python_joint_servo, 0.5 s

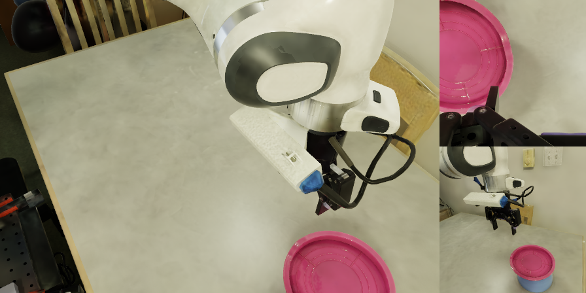R joints -40 24 18 -109 -10 131 -18, 576 -250 190, 0 0 -100, 1 100 0, 87. Camera 278 -486 677, 36 58 -73, 85 -53 0
arm.servo_j([-0.700, 0.413, 0.315, -1.897, -0.182, 2.288, -0.314])
arm.gripper.move(0.087)

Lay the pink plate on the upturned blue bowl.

arm.servo_j([-0.702, 0.422, 0.318, -1.890, -0.184, 2.290, -0.316])
